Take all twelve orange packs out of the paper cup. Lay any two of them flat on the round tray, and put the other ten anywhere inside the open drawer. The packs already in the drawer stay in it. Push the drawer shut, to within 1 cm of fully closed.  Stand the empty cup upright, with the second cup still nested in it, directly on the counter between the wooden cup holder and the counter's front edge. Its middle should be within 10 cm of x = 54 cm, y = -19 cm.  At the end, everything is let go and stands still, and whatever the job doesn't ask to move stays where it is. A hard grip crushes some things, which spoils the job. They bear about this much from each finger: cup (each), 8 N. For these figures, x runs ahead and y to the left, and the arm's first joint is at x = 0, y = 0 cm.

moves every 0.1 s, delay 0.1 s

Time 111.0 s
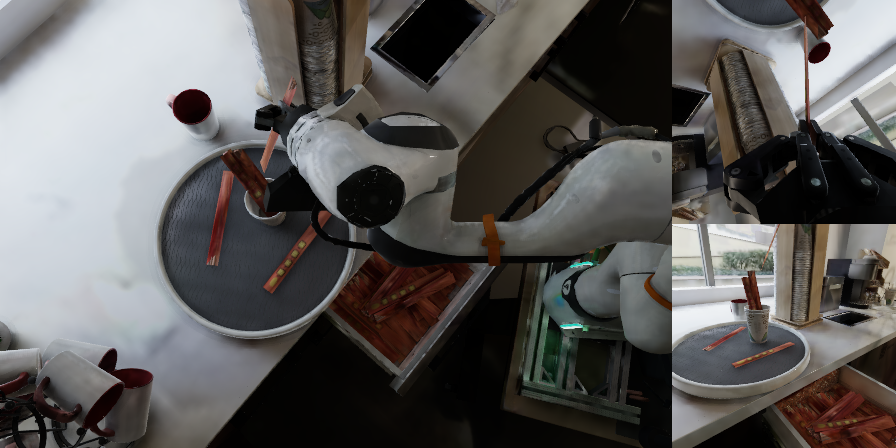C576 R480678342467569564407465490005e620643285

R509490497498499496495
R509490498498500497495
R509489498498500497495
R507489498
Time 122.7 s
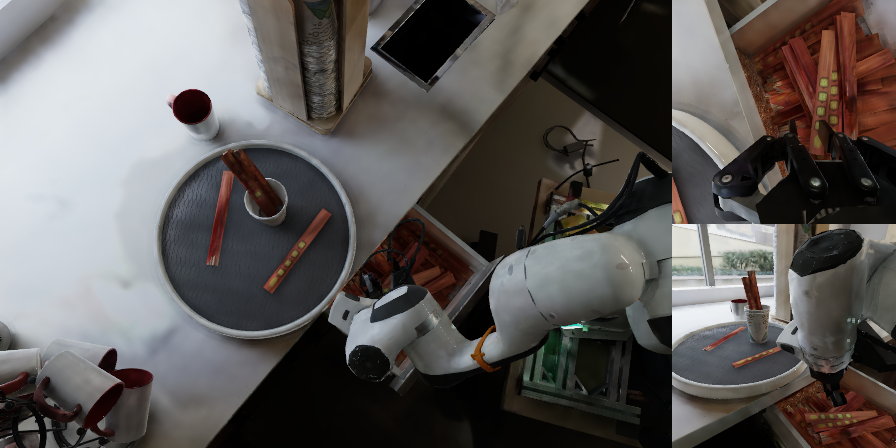C576 R526780284513588545539537416028e607648277

R472445512501515511506
R466457517501518513505
R462465520501521514500
R459467522502522515508
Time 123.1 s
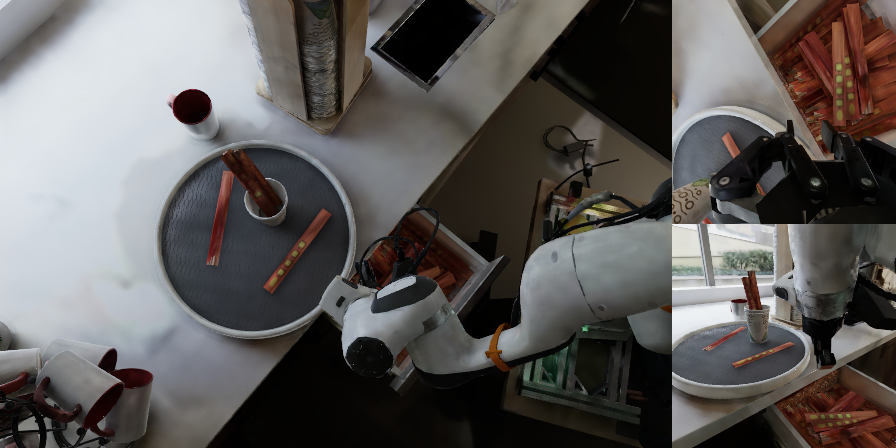C576 R517762287505589546522543413034e616644278

R458466522503522516508
R456465522504521516507
R455465523505521516500
R454466524505521516507
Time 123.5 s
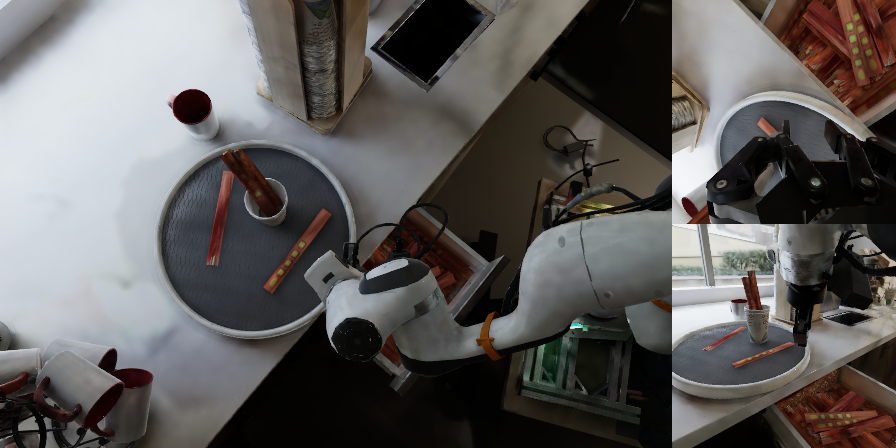C576 R506751293498589546495546411042e616644279

R453468524504521515508
R452469524504521515506
R451470525504521515500
R451470525505522515508
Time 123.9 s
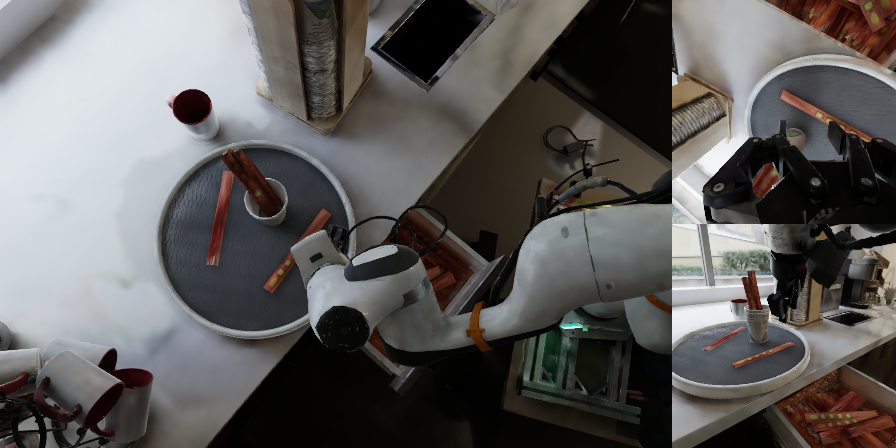C576 R494739300491586550468545417050e614645279

R450470525505522516508
R450470525505522516506
R450470524505521516500
R450470524504521515513
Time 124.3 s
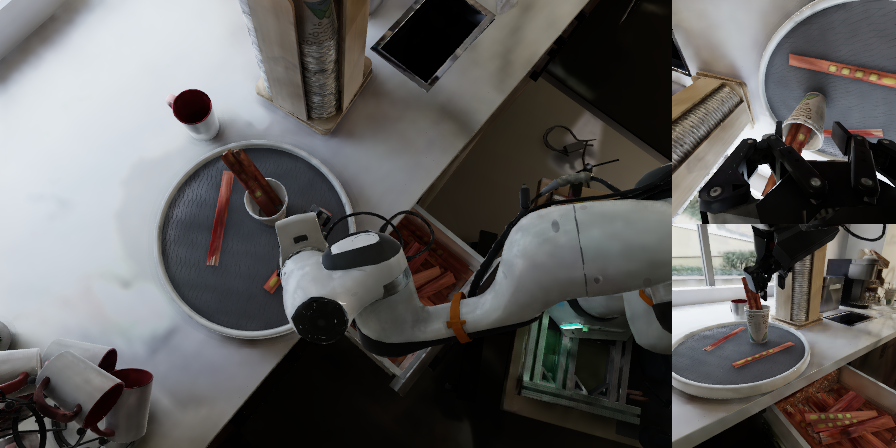C576 R480726308484581556441538429058e607648280

R449470523504521515513
R449471523504521515513
R450471522505521515500
R456478519504519513500
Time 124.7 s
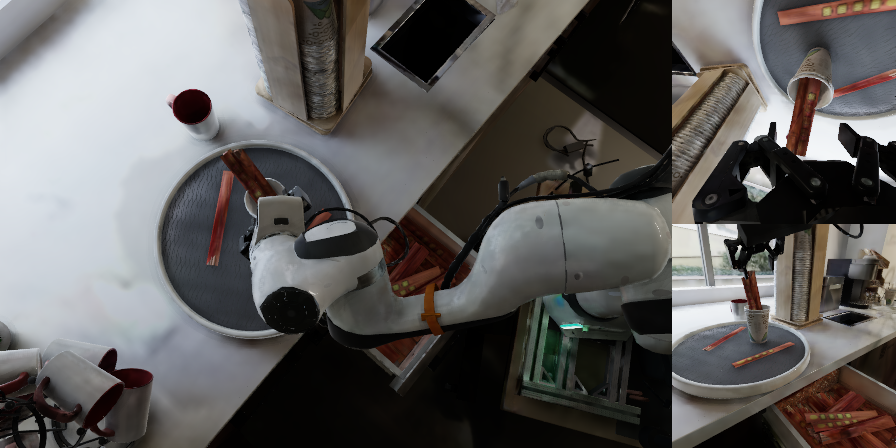C576 R468715315481577562422526444071e600652280

R462484515504516510500
R472493509503511505500
R481500505502506501500
R488504503502504499500
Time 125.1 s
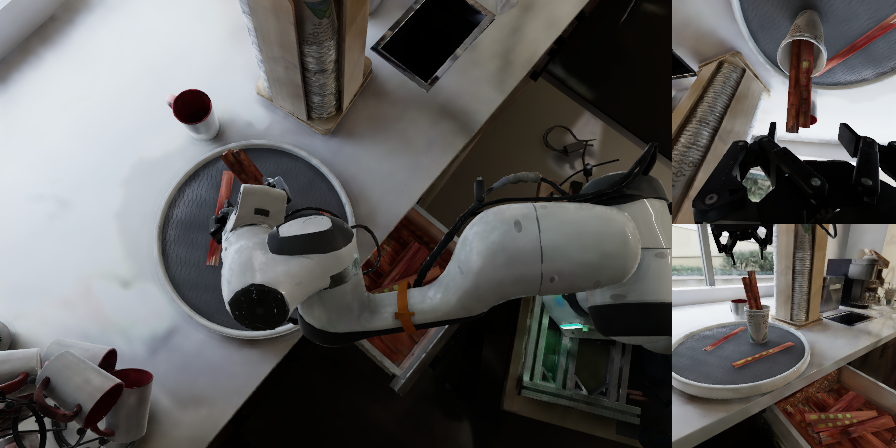C576 R460709318481574565414519453071e594656279

R492505502502503498500
R494506502501502498500
R495506502501502498500
R495505501
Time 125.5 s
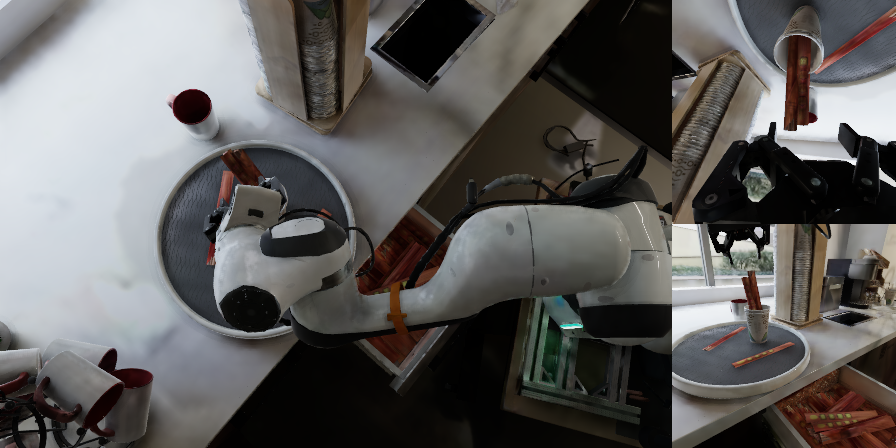C576 R459710318483573566413520455071e591658279

R496503501
R497500500
hold
R501498500
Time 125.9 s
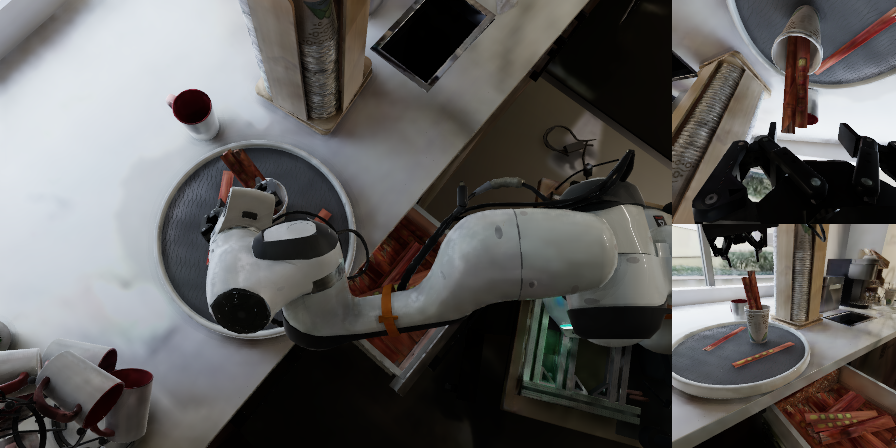C576 R458711318484573566413521456071e589660278

R502499500
R502500500
R502500500
R502500500
R502500500
R502500500
R502500500
R502510506501500500500
R502521511
R502533517502501500500
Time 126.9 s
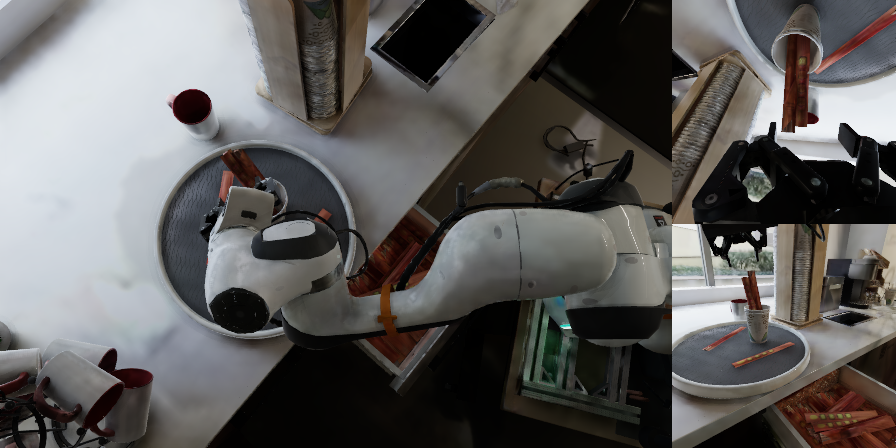C576 R458711319484573567413521456071e589660279

R499541521502502502500
R496540520502502503500
R494540521501501504500
R492538522501501504500
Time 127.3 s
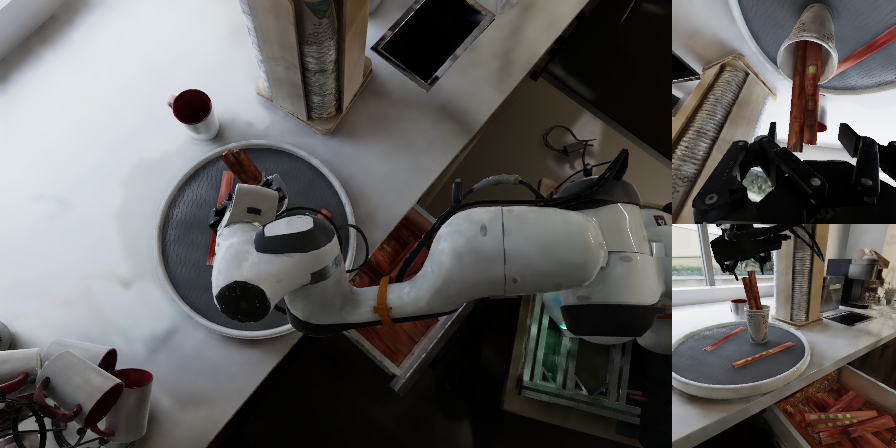C576 R460723325487571569412524459071e588661280

R492532521500500504500
R491527520500500503500
R491523518499500503500
R490521517499500503500
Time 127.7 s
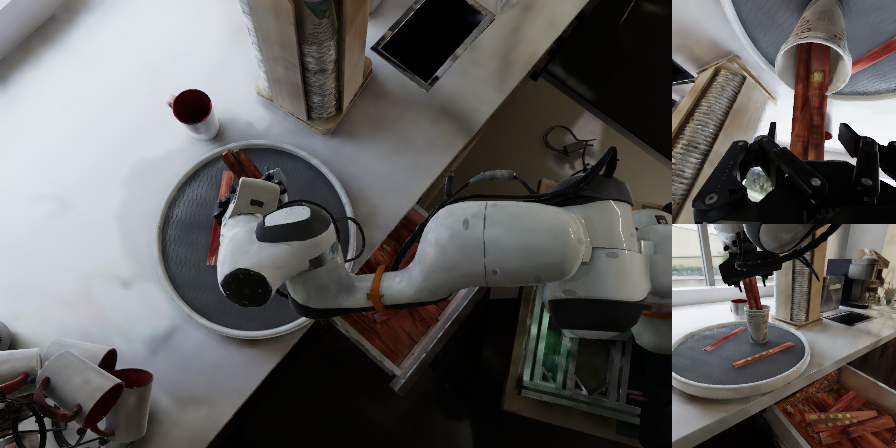C576 R459730331488571570412524460071e586663281

R490520517499499504500
R489520517499499504500
R491515512499499504500
R492511506500500503500
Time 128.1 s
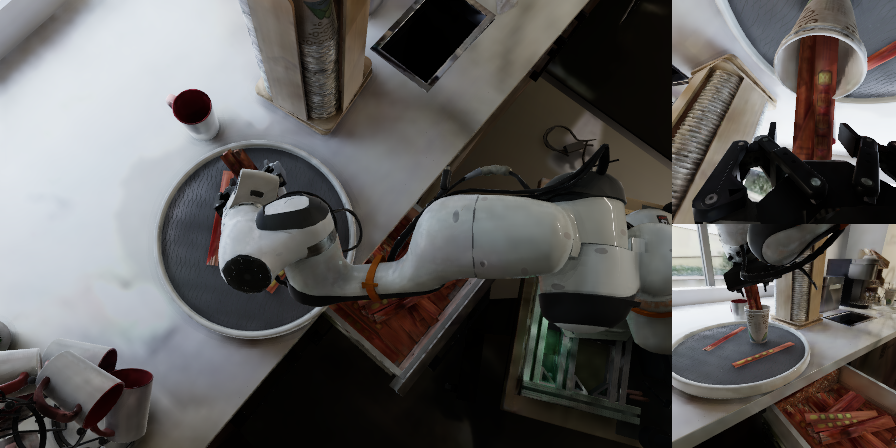C576 R458736337487571570412524460071e584665283

R493507502500500503460
R493504499499500503460
R493503499499500503460
R493503499499500503460
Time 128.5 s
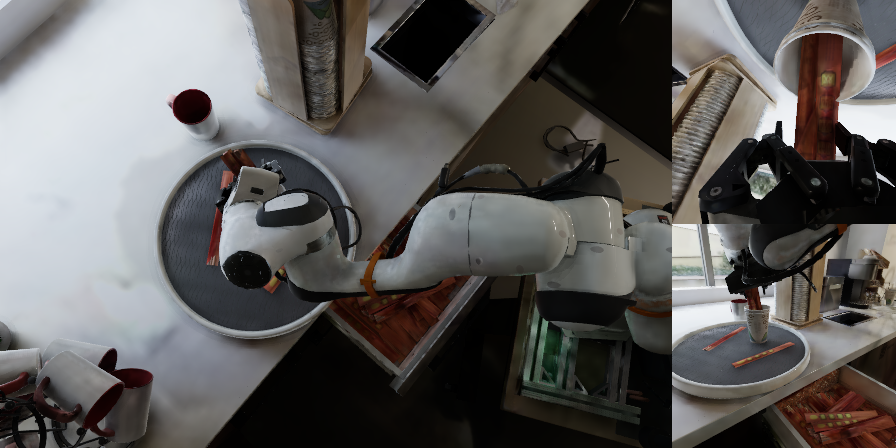C576 R458736337487571570412524460053e584665283

R494503499499499503460
R495503500500499502462
R498504501500500501472
R499503501500500500482
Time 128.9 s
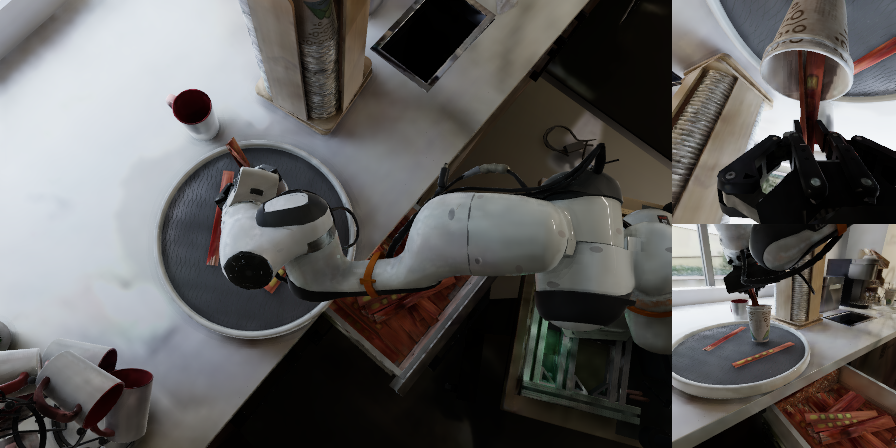C576 R456737337485570569411522459009e583666283

R500501501500500500491
hold
hold
hold
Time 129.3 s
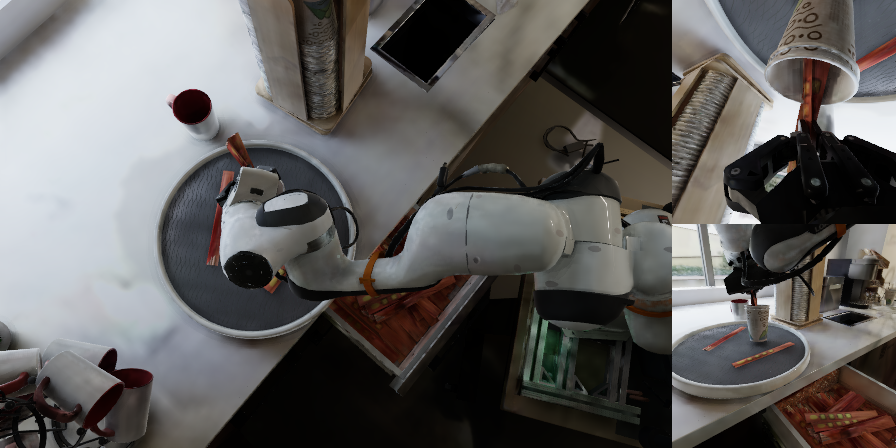C576 R456737337485570569411522459005e583666284

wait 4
R498488501
R496475502
R494455506
R493439509
R497429508
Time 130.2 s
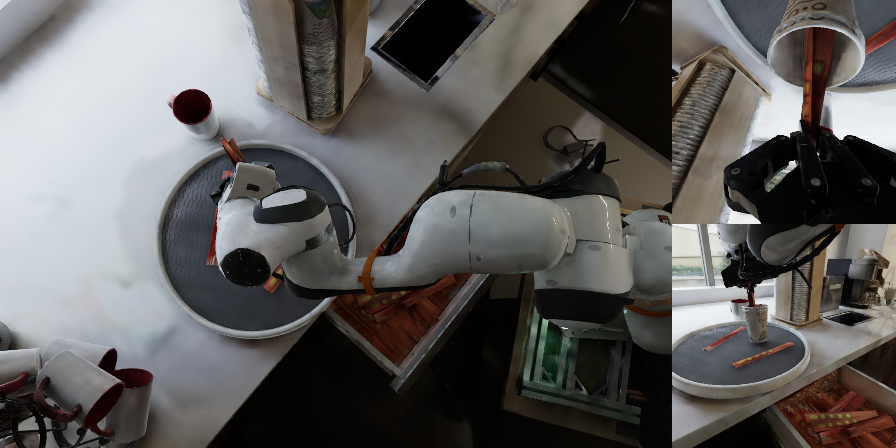C576 R453728339483569570411520459005e583666284

R501426506498500497496
R513429500497500497496
R524432495497500496496
R536436490497500496496
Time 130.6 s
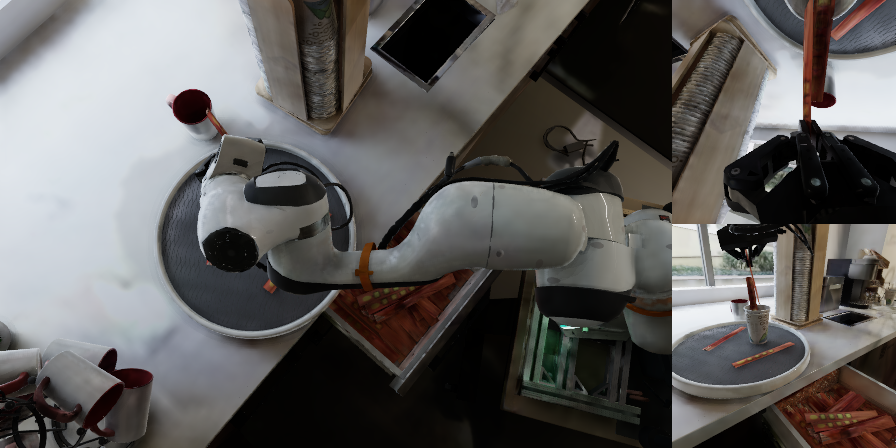C576 R453709341483568571411519460005e585665284

R545439486497500496496
R550442484497500496496
R553447482497499496496
R549458484497499495496
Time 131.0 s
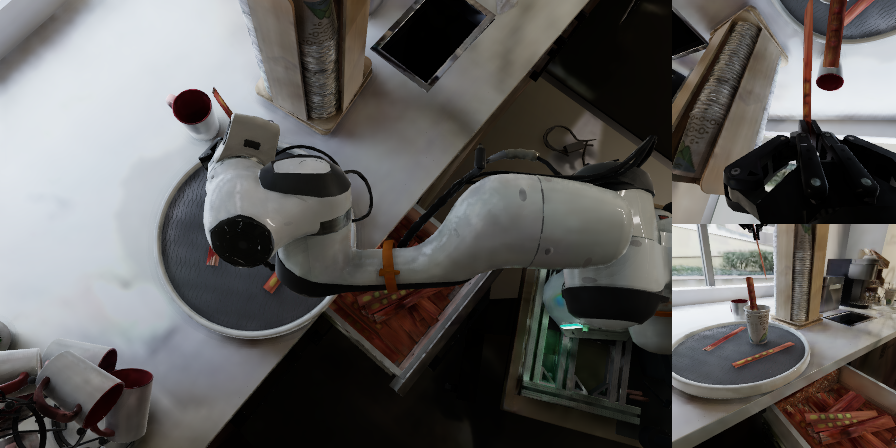C576 R461689340483568571410519460005e591658284

R544468486497499495496
R534484490497499495496
R524496492497499495496
R518504494497499495496
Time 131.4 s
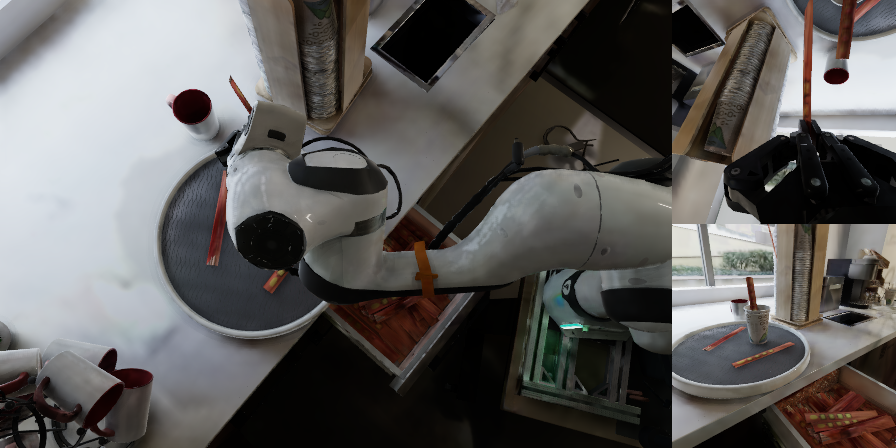C576 R469678337483568571410519460005e599652283

R514506495497499496496
R513505495498499496496
R513502495498499496496
R512500495498500497496
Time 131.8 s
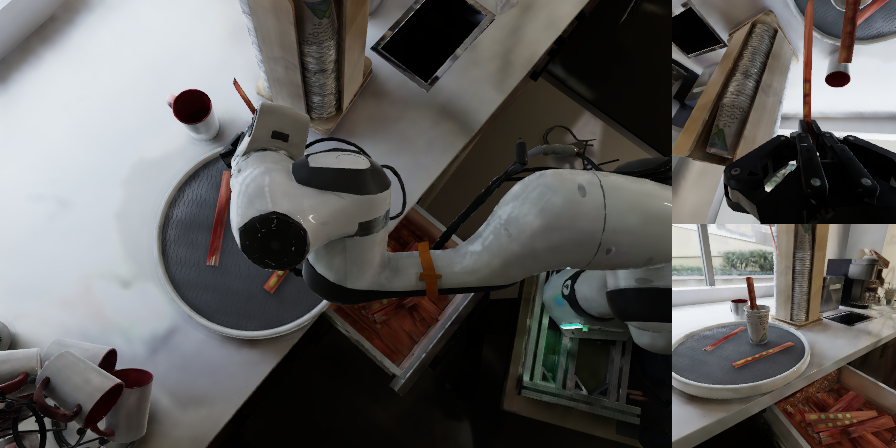C576 R471679337484569570411520460005e600652283

R509499497
R505499499
R502500501
hold
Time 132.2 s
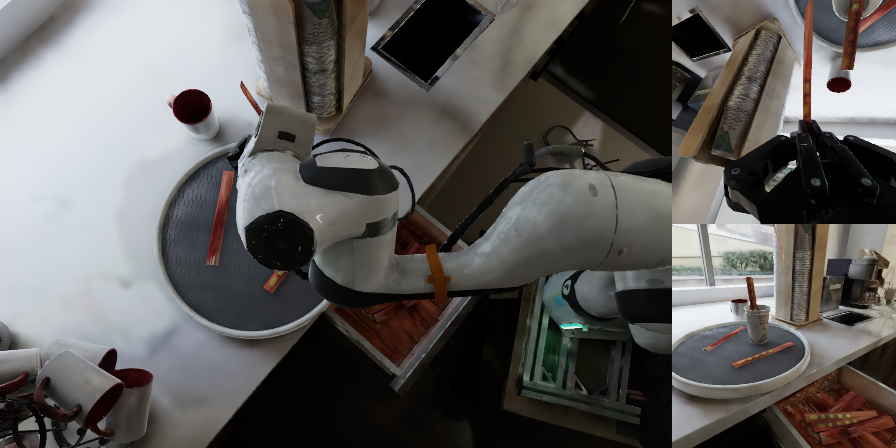C576 R474679335485571569411521459005e602650282

R498501501
R498501500
R498500500
R498500500
R498500500
R498500501
R498500501
R498500501
R505511495499496498496
R512522489499492495496
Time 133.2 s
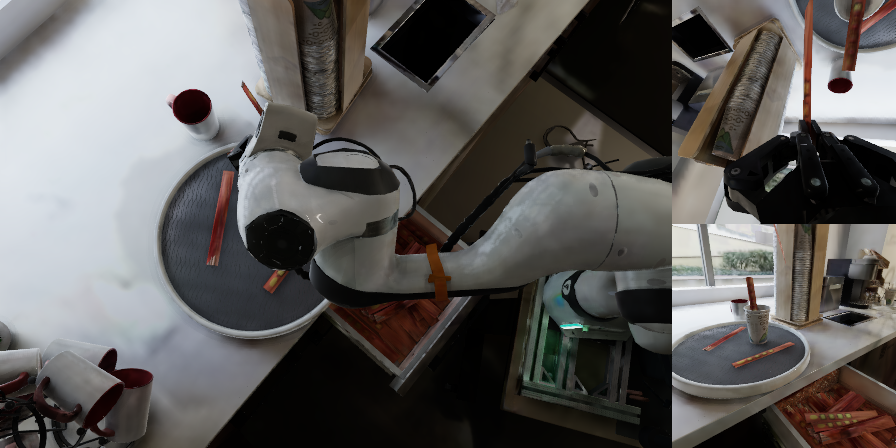C576 R474679336486571569411522459005e603650282

R519532483498489493496
R524536479498486492496
R529537477497485492496
R525526482497487495496
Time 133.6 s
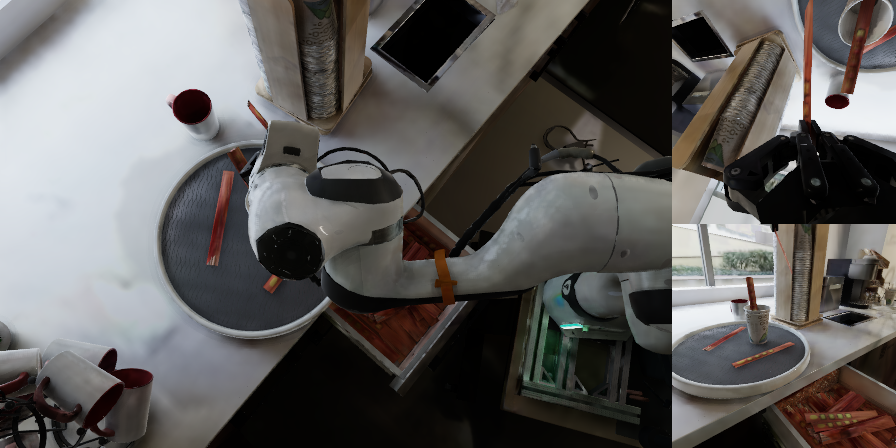C576 R477688332486573567417528452005e606648282

R527526481497487495496
R527528480497486494496
R529534477497485493496
R524527481498488495496
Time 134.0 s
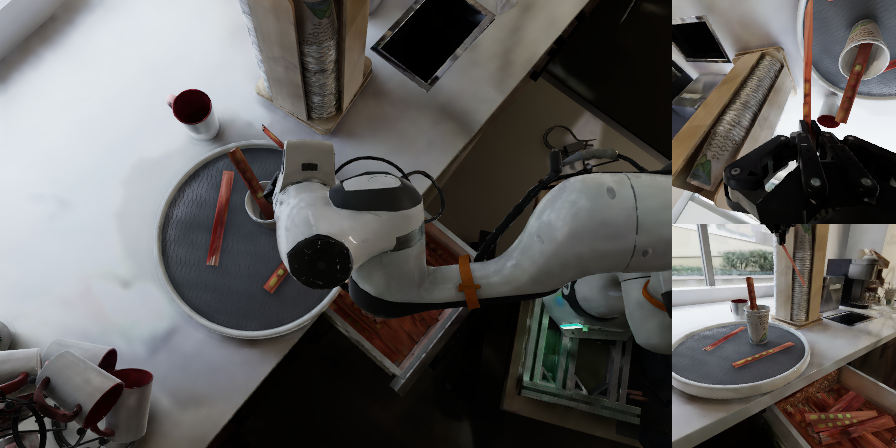C576 R484697328485575564425533443005e614645282

R525528481498487495496
R525529480497486495496
R528533478497485493496
R523525481498488495496
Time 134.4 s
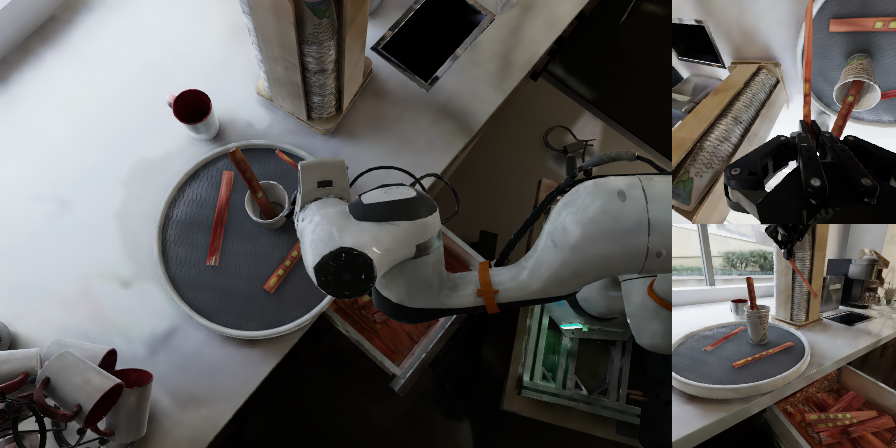C576 R491708322484578560436538433005e621643282

R524526480498487495496
R524528478497486495496
R527532477497485494496
R523525481497488495496
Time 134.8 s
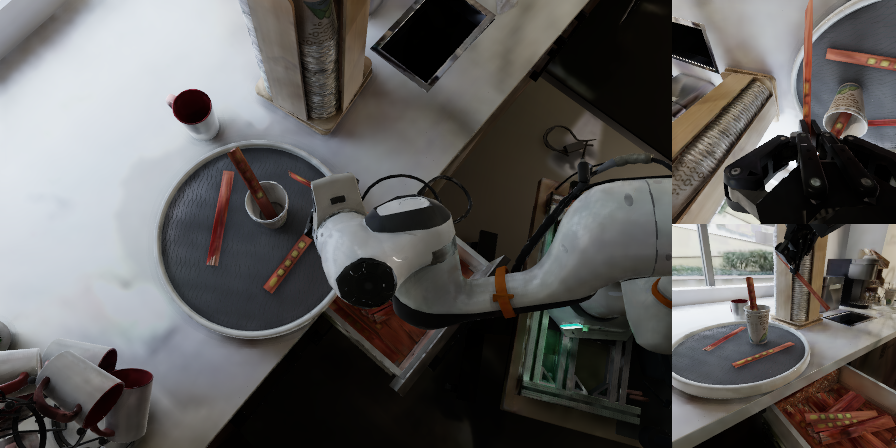C576 R496716318483580558445541427005e625641282

R523525480497488495496
R524527479497487495496
R526531477497485494496
R522525481498488495496
